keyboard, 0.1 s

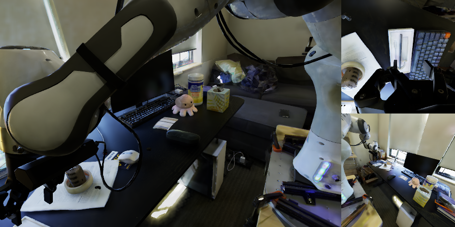R -325 343 254, -25 96 -13, -35 -22 -91, 61. Camera 499, -2 44 90, 100 5 0

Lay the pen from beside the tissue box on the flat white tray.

> r1 x1
